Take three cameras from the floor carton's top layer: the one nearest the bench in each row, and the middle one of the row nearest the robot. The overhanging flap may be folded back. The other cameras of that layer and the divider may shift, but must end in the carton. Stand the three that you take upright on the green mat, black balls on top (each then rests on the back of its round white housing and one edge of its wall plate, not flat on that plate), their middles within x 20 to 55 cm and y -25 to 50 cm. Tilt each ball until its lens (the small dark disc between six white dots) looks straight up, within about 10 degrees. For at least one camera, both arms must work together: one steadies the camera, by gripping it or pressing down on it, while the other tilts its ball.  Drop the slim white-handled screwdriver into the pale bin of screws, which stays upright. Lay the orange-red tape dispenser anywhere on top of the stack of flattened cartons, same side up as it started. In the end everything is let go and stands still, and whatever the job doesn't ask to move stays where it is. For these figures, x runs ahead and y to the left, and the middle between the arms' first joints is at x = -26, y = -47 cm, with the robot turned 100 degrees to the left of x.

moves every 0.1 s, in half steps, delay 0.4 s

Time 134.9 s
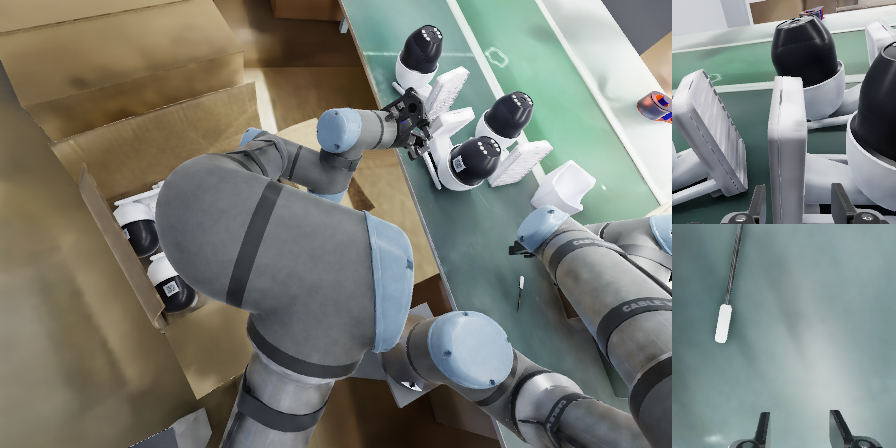C564 R657667310499597526401495514041 L597653381581540543541514410045

R526508437528534485500
R518502441525528487500
R512498451519524490500
R507498462514516493500
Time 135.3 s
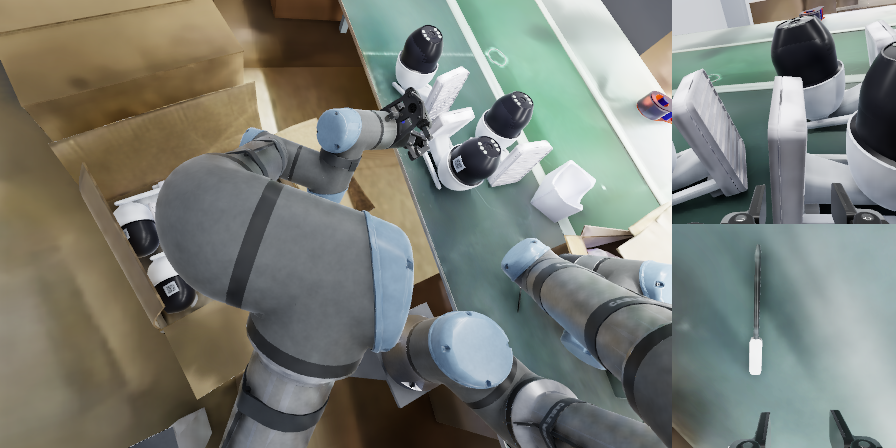C564 R663670303511591539405498531041 L597653381581540543541514410045

R503498476509510495500
R501500486505506497500
R501500493
hold
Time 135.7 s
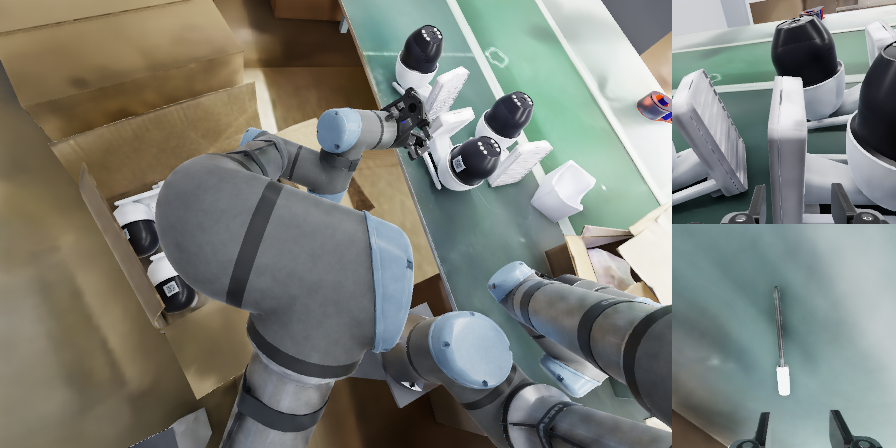C564 R665671297521586546409500541041 L597653381581540543541514410045

hold
hold
hold
hold
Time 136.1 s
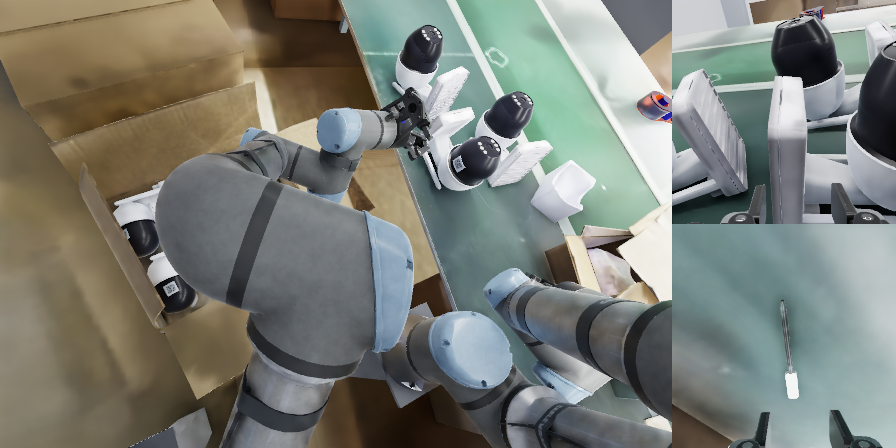C564 R665670295523585548410500543041 L597653381581540543541514410045

R502510504507494496500
R505520506512490493500
R505522506514490493500
R506526508515488494500
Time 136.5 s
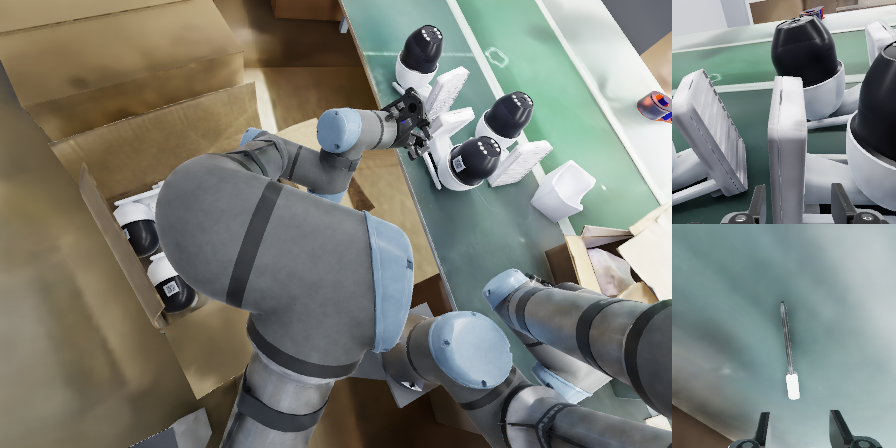C564 R665670295523585548410500544041 L597653381581540543541514410045

R506526508515488494500
R506522508513490495500
R506522508511490494500
R507522510511492494500
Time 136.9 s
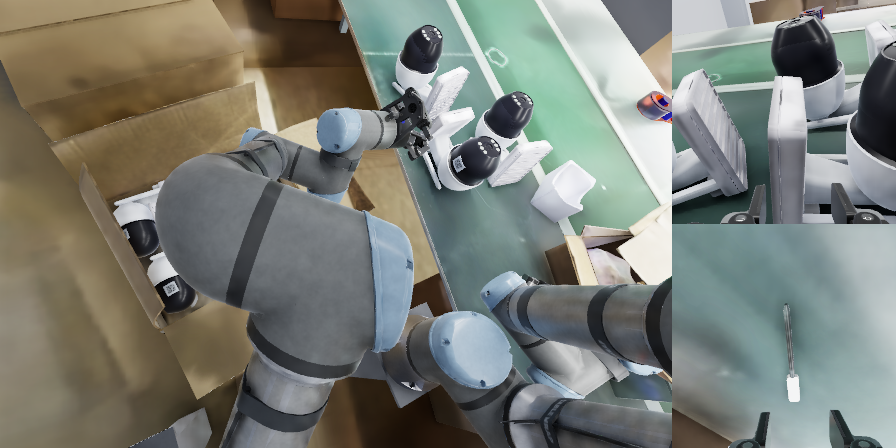C564 R666673296523581553408500540041 L597653381581540543541514410045

R505520509509494495500
R506518511505496497500
R506516511
R506514511
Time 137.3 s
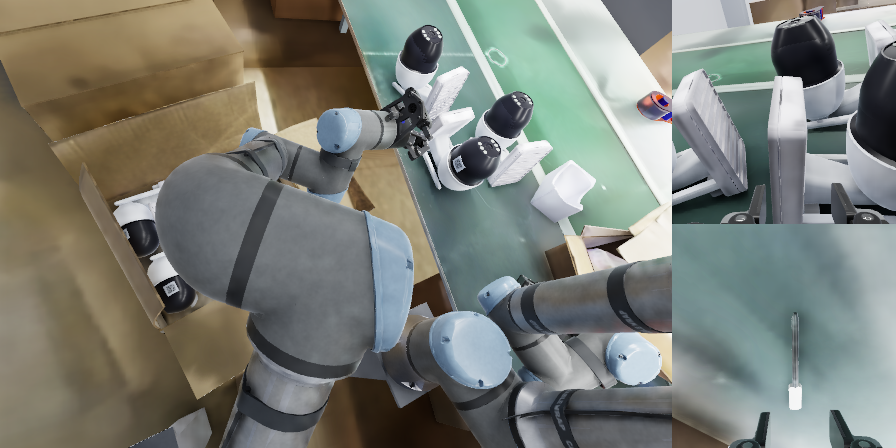C564 R667676297522579558407500537041 L597653381581540543541514410045

R505510509
R504506507
R503504505
R502502504
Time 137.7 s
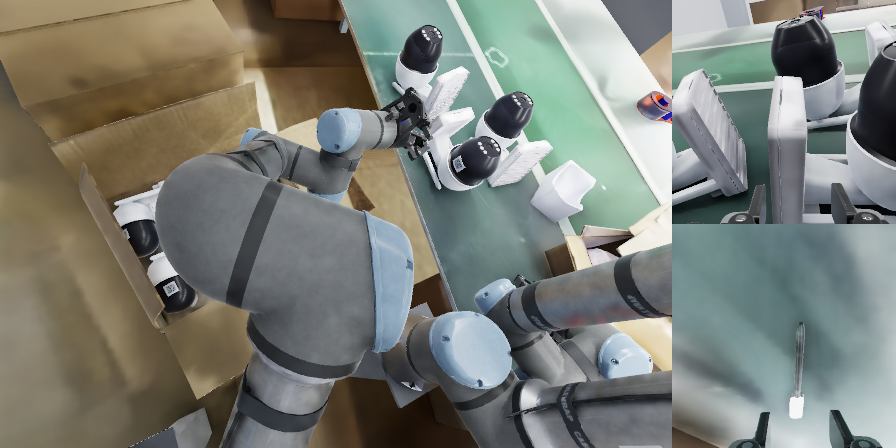C564 R667678297522577560407500536041 L597653381581540543541514410045

R502500504502498499460
R502500504502498499460
R501500502502500499460
hold
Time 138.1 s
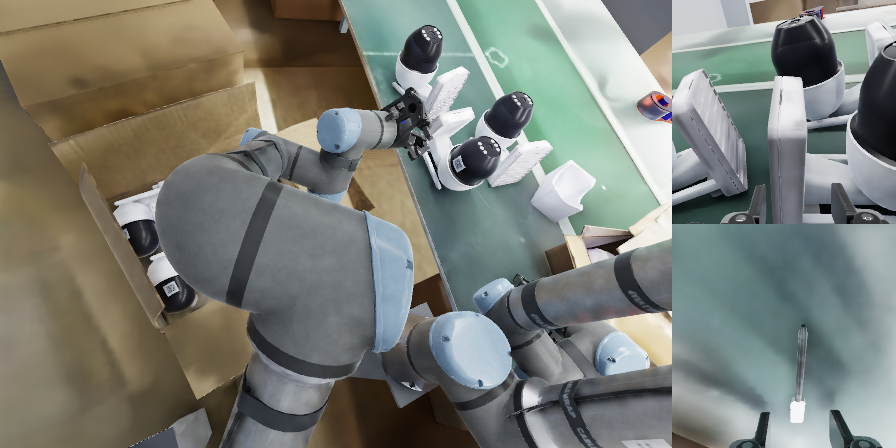C564 R667679298522577560406500535041 L597653381581540543541514410045

R502500499500500500474
R500500500500500500488
hold
hold
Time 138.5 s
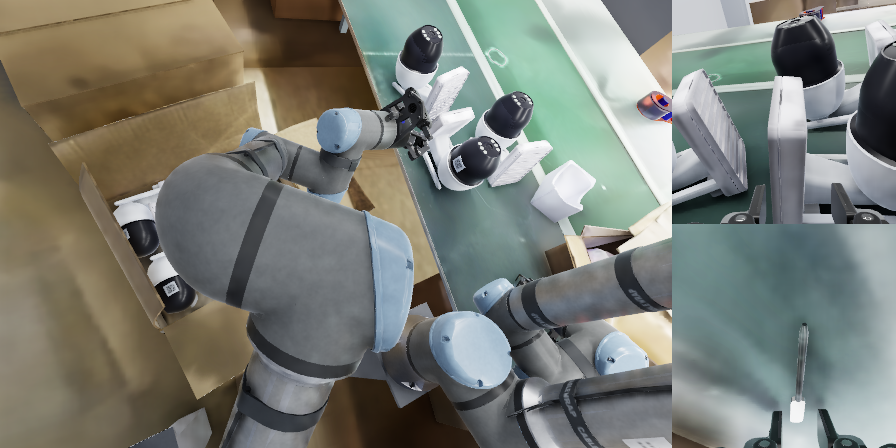C564 R668679299522576561406500535011 L597653381581540543541514410045

hold
hold
hold
hold
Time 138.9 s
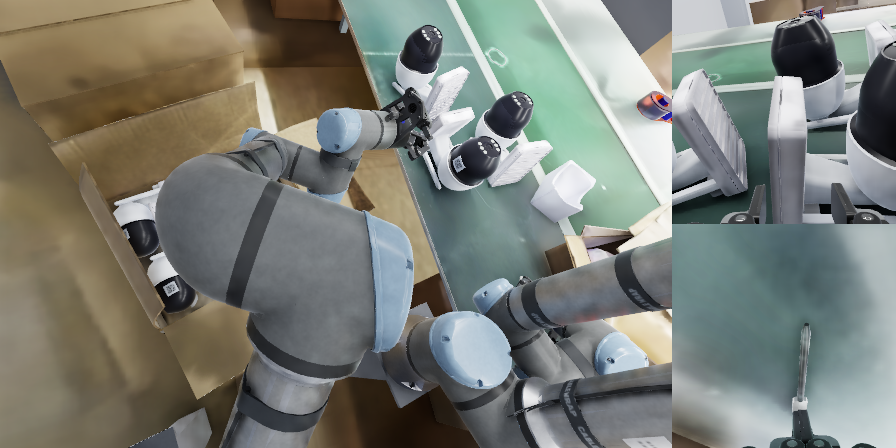C564 R668679299522576561406500535000 L597653381581540543541514410045

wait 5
R498490492
R494482485
R492474477
R492474477
R493480483
R496486488
R497492495
R498496496
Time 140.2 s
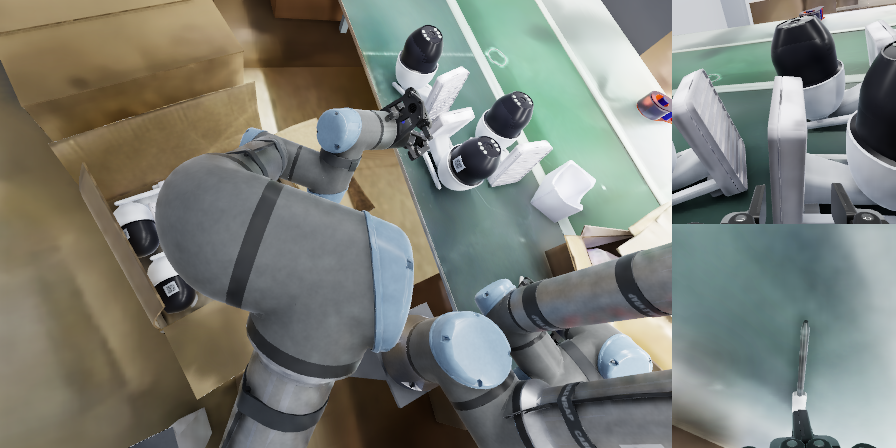C564 R667676297522576561406500535000 L597653381581540543541514410045

hold
hold
hold
hold
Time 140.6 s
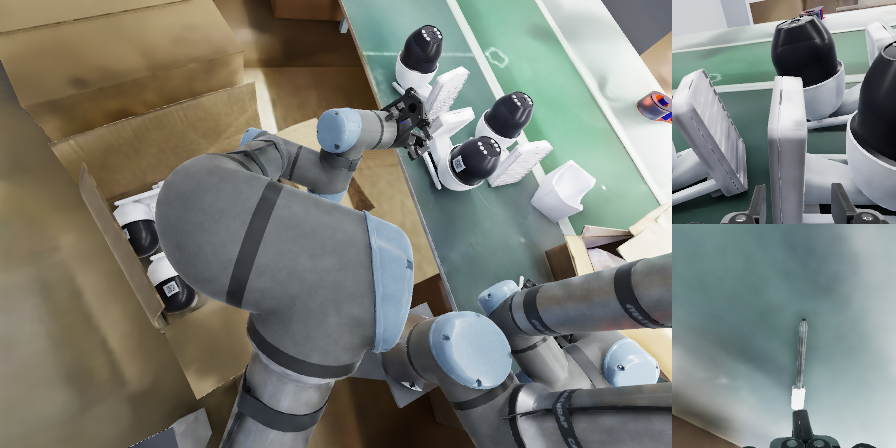C564 R667675296522576561406500535000 L597653381581540543541514410045

hold
R496492493500500500540
R491484487500500500540
R489480483500500500540
R485476481500500500540
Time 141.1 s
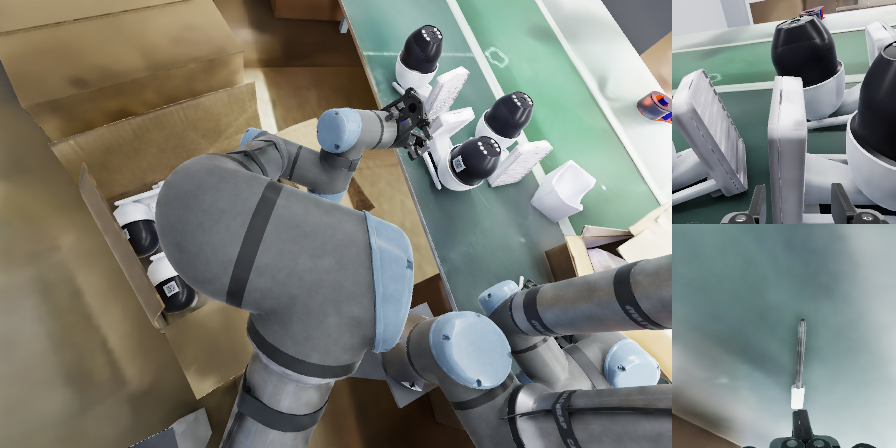C564 R666675295522576561406500535000 L597653381581540543541514410045

R483472477500500500526
R484474479500500500511
R482472478
R481472476
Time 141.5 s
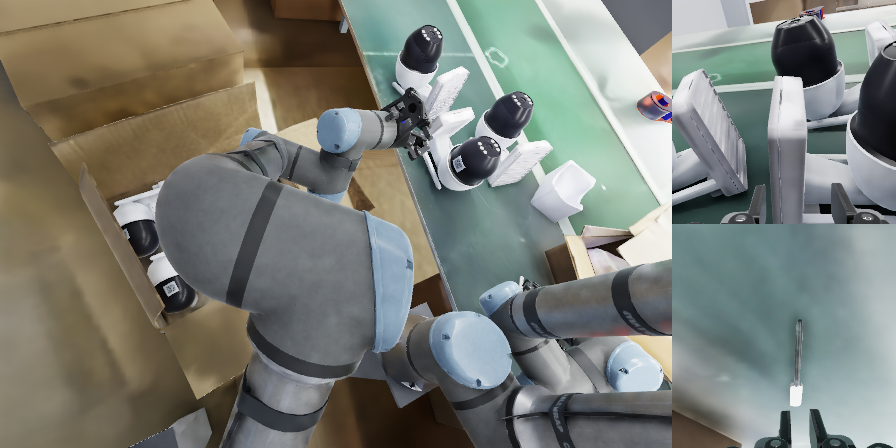C564 R665673294522576561406500535030 L597653381581540543541514410045

R483474480
R482472478
R481472476
R484474479
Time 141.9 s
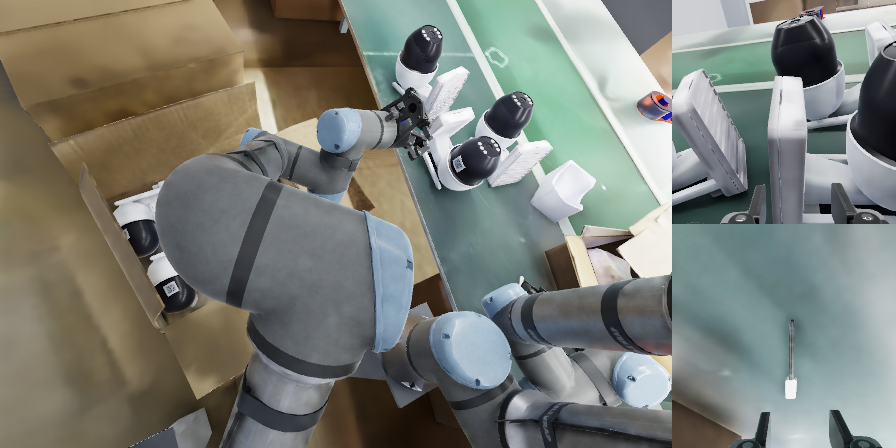C564 R663669291522576561406500535041 L597653381581540543541514410045

R483472477
R482470475
R484474479
R484470479
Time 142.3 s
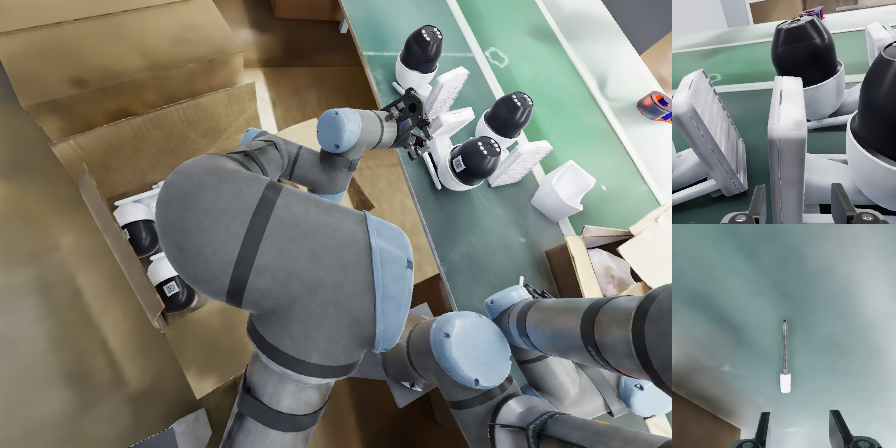C564 R661666288522576561406500535041 L597653381581540543541514410045

R483470477
R484472479
R490478485
R493486490
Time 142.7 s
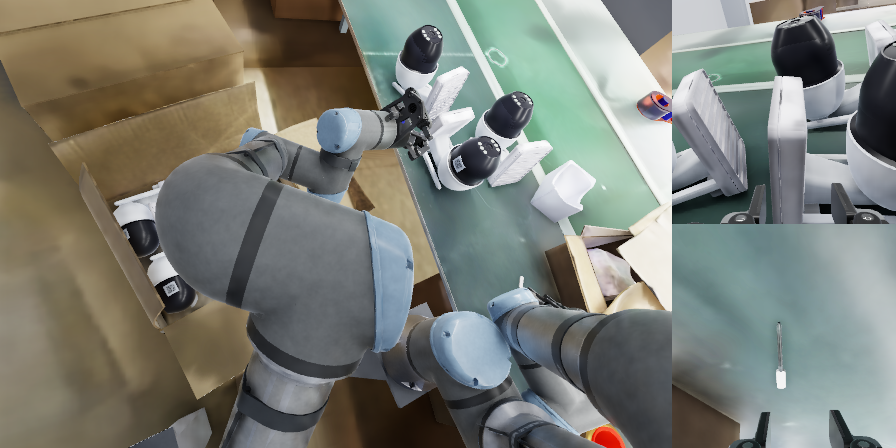C564 R659663286522576560406500535041 L597653381581540543541514410045

R497492495
R499496498
hold
hold
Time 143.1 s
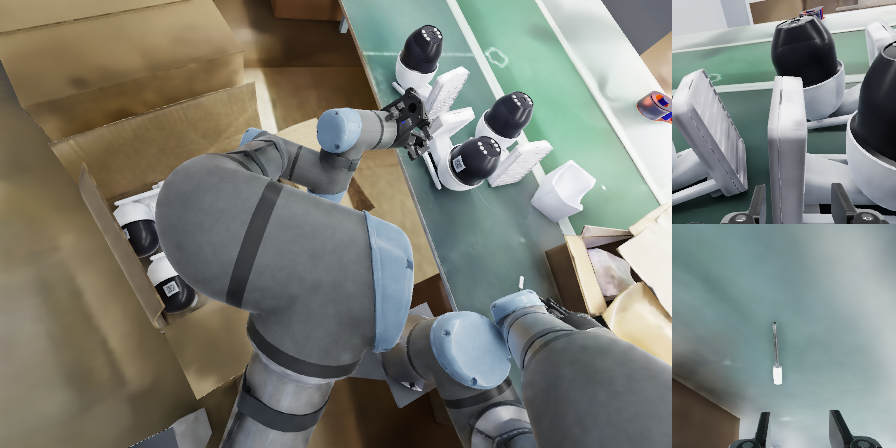C564 R657660283522576560406500535041 L597653381581540543541514410045

hold
hold
R507506505496502502500
R519526519489508506500
